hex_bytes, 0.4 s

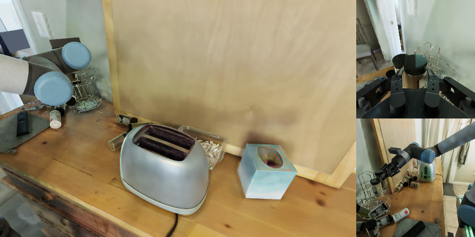R -441 294 759, -55 41 73, 80 -1 60, 40. Camera 526, 3 57 82, 100 -5 0

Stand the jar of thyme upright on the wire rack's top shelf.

7AA8138158447FE7D0663
